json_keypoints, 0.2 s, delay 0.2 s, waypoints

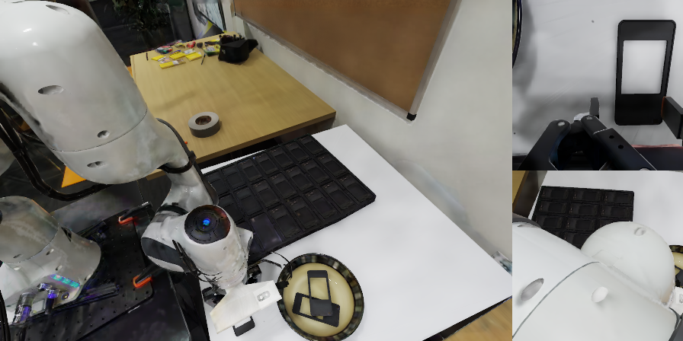R 320 -255 24, 0 0 -100, -99 11 0, 63. Camera 304 -496 696, 31 63 -71, 85 -52 -10
{"arm": {"points": [320.4, -255.3, 144.2, 361.8, -259.8, 24.2, 279.0, -250.2, 24.1]}}

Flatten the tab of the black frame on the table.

{"arm": {"points": [326.2, -242.3, 139.7, 367.9, -247.0, 19.8, 285.0, -237.5, 19.7]}}
